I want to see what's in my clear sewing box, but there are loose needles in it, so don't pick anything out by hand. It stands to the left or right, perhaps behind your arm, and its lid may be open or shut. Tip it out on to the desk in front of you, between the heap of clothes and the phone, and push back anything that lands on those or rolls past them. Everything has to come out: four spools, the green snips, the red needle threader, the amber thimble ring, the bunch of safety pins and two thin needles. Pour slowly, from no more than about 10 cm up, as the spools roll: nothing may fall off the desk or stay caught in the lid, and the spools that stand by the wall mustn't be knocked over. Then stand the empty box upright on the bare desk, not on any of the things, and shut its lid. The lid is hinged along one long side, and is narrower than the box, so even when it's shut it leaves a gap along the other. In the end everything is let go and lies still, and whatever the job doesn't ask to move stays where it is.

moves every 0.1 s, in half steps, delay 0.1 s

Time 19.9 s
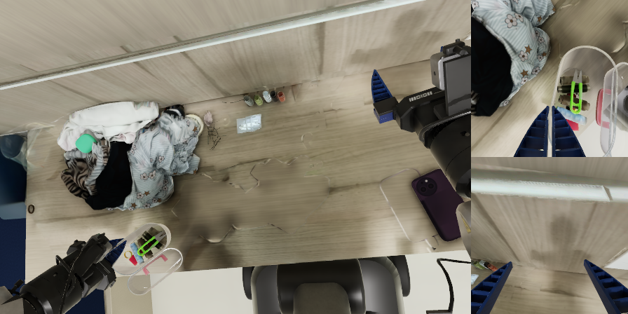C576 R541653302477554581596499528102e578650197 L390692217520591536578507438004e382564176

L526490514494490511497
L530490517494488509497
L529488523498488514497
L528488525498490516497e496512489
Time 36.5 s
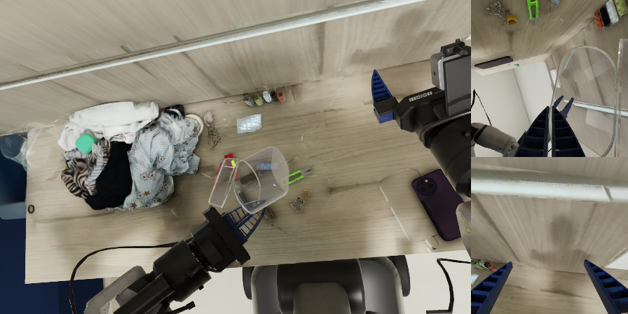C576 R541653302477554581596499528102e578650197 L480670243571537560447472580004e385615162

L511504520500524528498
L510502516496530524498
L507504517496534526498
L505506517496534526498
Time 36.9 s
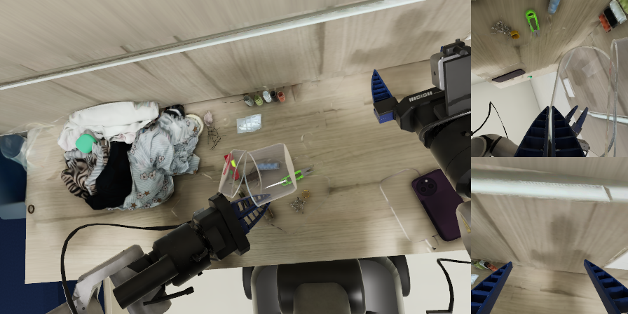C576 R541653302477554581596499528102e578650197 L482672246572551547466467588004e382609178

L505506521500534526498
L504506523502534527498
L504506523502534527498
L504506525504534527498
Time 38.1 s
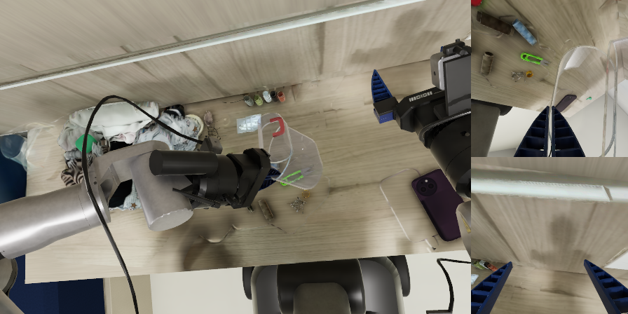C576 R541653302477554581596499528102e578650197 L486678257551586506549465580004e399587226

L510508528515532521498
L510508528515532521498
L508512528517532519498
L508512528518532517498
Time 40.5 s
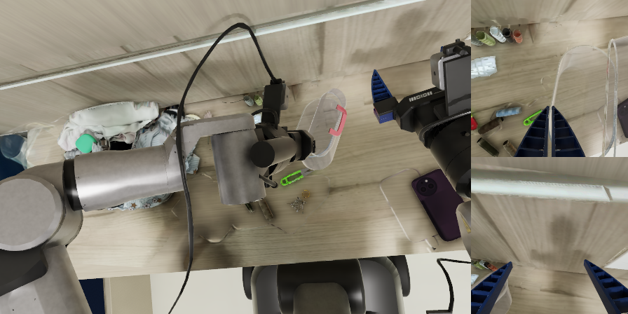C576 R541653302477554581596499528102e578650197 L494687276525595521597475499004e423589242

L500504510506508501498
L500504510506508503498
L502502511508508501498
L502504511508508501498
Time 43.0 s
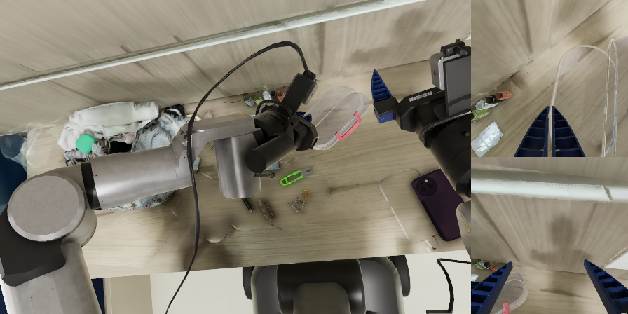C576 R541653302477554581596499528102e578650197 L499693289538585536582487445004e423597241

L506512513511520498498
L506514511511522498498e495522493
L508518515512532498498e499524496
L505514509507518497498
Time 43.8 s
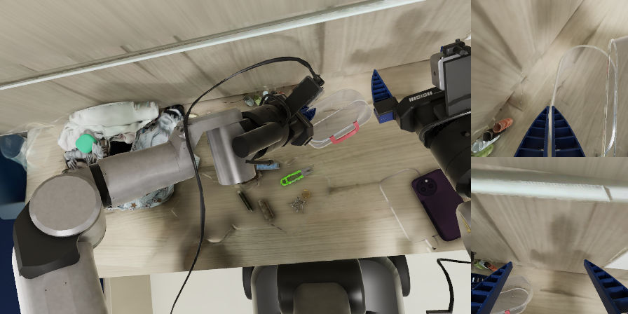C576 R541653302477554581596499528102e578650197 L502699294548580535566494425004e424603240

L500520498e497526491
L501516496e497526491
L503510496
L500504502498500498514
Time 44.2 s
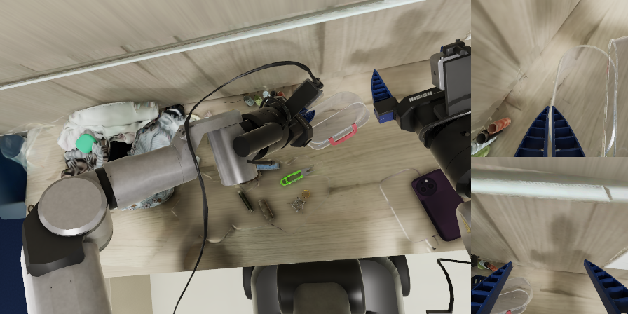C576 R541653302477554581596499528102e578650197 L501702294548581535566494425004e424606240

L495502505498500498514
L484482498500500500511
L476464486
L469446477
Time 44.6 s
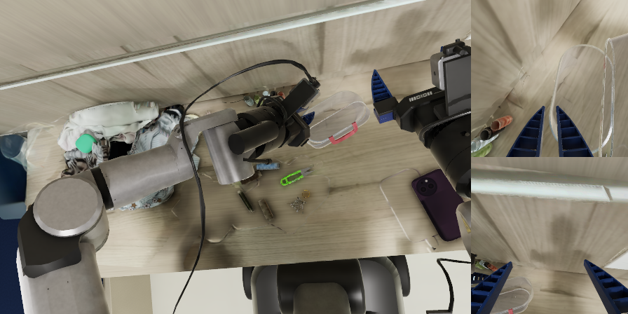C576 R541653302477554581596499528102e578650197 L499700293548581535566493425016e421605239

L468436473e441464478
L485434457
L503438440
L518444424
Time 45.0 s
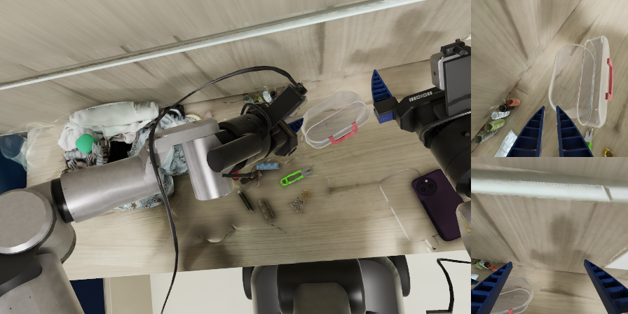C576 R541653302477554581596499528102e578650197 L494688286547581535566494425016e411598235

L522446425
L528468450
L528490476
L528500486
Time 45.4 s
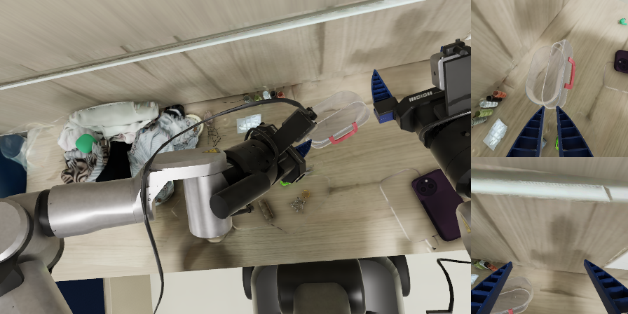C576 R541653302477554581596499528102e578650197 L499680275548580535566493425016e408597233

L530498487
L530498487
L530498487
L520500489
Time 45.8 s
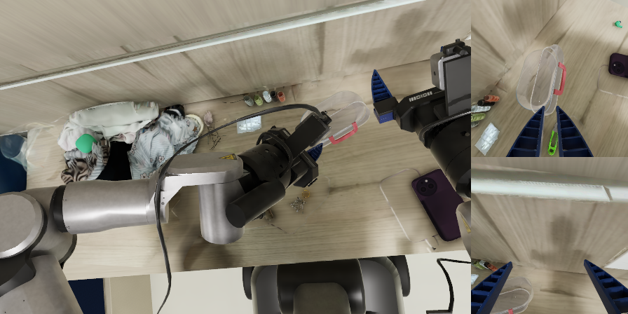C576 R541653302477554581596499528102e578650197 L504680273548581535566493425016e411599235

L512508504
L506516515
L507520517
L504518511
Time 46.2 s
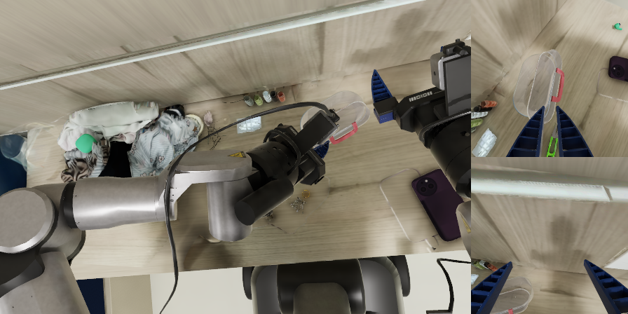C576 R541653302477554581596499528102e578650197 L507681275548580536566494425016e414600237

L498516512
L492518515
L489518519
L489518517
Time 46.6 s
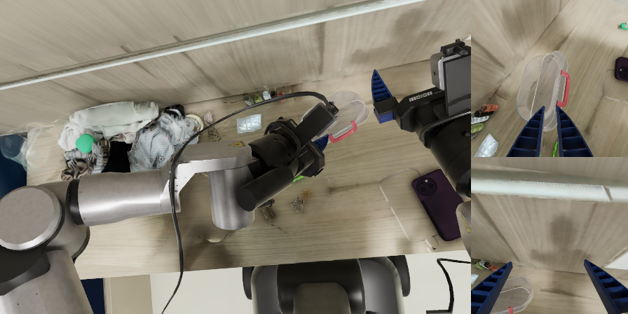C576 R541653302477554581596499528102e578650197 L506684278548580535566494425016e415601237

L486508514
L482500511
L480464489
L482434461
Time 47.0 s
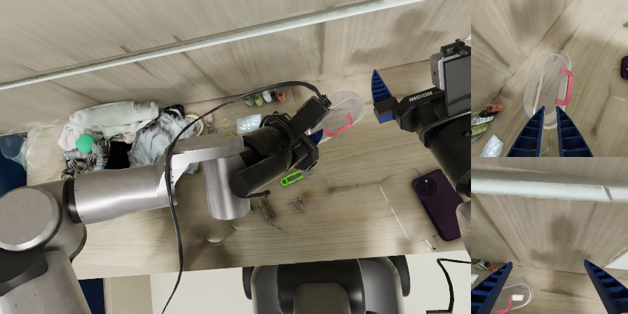C576 R541653302477554581596499528102e578650197 L503684280548581535566493425016e414599237

L487426453500500500529
L486436459500500500529
L492464476500500498518
L499488494
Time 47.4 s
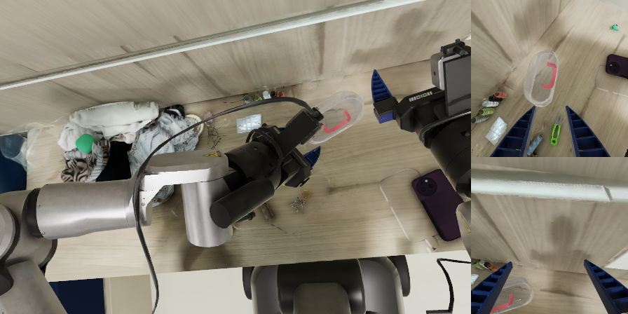C576 R541653302477554581596499528102e578650197 L500672273548581535566493425043e408592234

hold
hold
hold
hold
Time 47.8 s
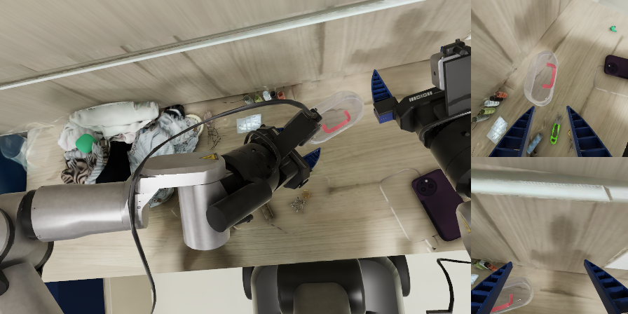C576 R541653302477554581596499528102e578650197 L500671272548580535566493425045e407591233

hold
hold
hold
hold
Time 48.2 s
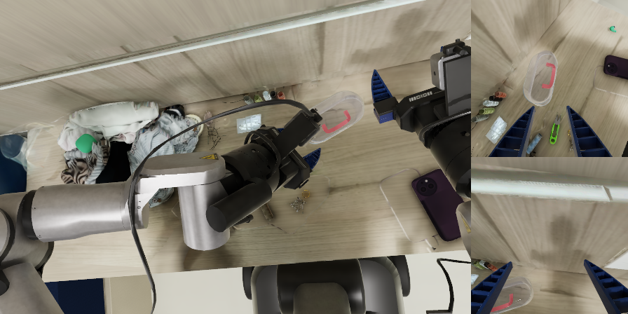C576 R541653302477554581596499528102e578650197 L500671272548580535566493425045e407591233

hold
hold
hold
hold
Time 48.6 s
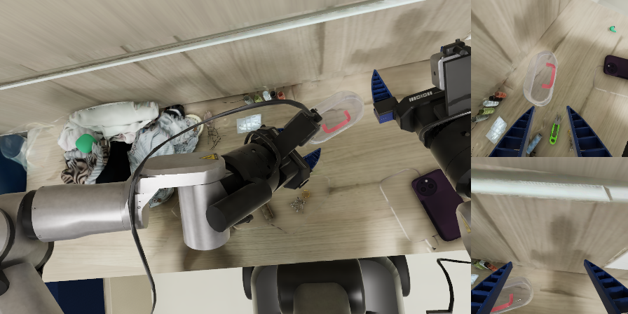C576 R541653302477554581596499528102e578650197 L500671272548580535566493425045e407591233

done
